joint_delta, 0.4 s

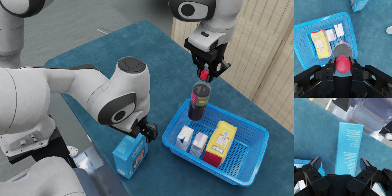R joints -1 -37 33 -166 26 132 115, 282 -98 196, 0 0 -100, -49 87 0, 85. L joints -4 21 -36 -87 12 103 83, 538 -116 359, -1 0 -100, -19 98 0, 27. Camera 60 -496 947, 35 53 -77, 83 -55 0

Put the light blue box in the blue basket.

R515475511485517490534500 L500500500502500500500473
